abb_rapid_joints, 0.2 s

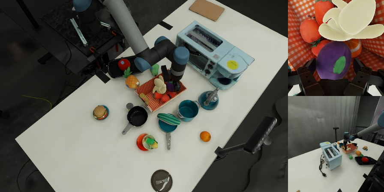R joints -189 -46 84 -128 -90 119, 719 29 94, 0 1 -100, -79 61 0, 71. Camera 963 -518 1066, -30 34 -89, 75 67 0
MoveAbsJ [-188.6,-45.5,83.6,-128.1,-89.6,119.0], vmax, fine, tool0;
g_MoveTo 70.8;

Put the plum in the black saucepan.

MoveAbsJ [-188.6,-45.4,83.7,-128.3,-89.6,119.0], vmax, fine, tool0;
g_MoveTo 29.3;
